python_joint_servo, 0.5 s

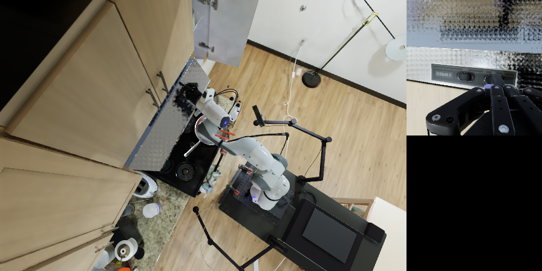R joints -2 11 -11 -87 -5 178 4, 799 -160 929, 96 -21 -18, 21 98 -3, 0. Camera 377 250 1961, 14 -22 -97, -83 -55 0
arm.servo_j([-0.030, 0.188, -0.190, -1.512, -0.096, 3.113, 0.063])
arm.gripper.move(0.000)

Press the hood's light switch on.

arm.servo_j([-0.023, 0.247, -0.201, -1.428, -0.090, 3.091, 0.095])
